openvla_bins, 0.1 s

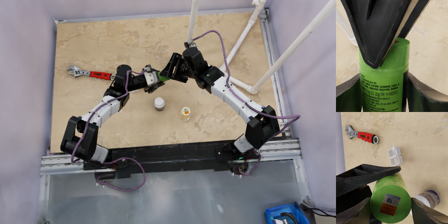R -3 -160 1088, -63 -27 73, 72 14 68, 49. L -30 -149 1128, 91 -28 32, 31 95 -4, 49. Camera 1215, -1 -27 -96

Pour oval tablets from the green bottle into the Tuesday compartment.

128 128 128 138 125 119 16 128 128 128 128 128 128 20
